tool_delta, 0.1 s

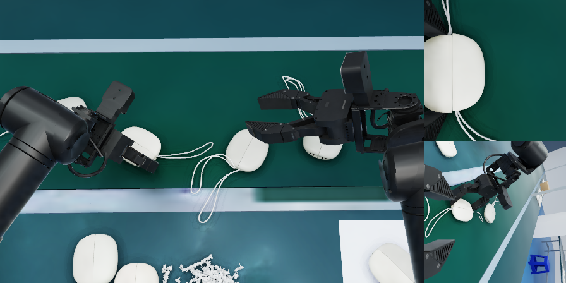R 80 651 432, -85 42 31, 40 15 90, 60. L -182 863 462, 19 94 29, 84 0 -55, 101. Camera 861, 0 87 50, 100 0 0

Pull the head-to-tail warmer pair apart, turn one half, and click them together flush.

R500500500500500500499 L500500500500500500459
